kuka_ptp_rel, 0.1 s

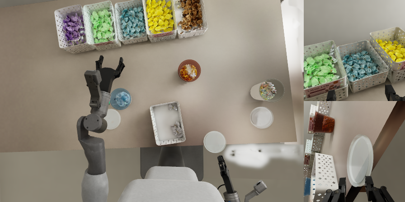R joints -66 30 -25 -87 98 -33 58, 51 -219 33, 94 23 -25, -16 -37 -92, 28. L joints 20 11 -1 -121 -12 26 -3, 470 227 191, 96 -13 -27, -13 -99 2, 72. Camera 296 -3 860, 2 11 -99, 0 -99 -11

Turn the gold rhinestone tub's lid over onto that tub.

R: PTP_REL {A1 1.88, A2 -0.96, A3 -0.28, A4 2.76, A5 1.98, A6 3.65, A7 2.72}
R: GRIP(27.7)
